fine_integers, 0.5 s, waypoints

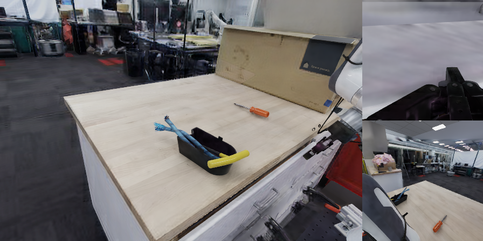R 282 -223 -53, 34 37 -87, -14 93 34, 0. Camera 104 560 393, 68 -55 -48, -59 -80 8
28185,-22312,-5294,-1038,27255,5148,0

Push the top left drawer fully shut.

31139,-22786,-6087,-954,27302,4981,41
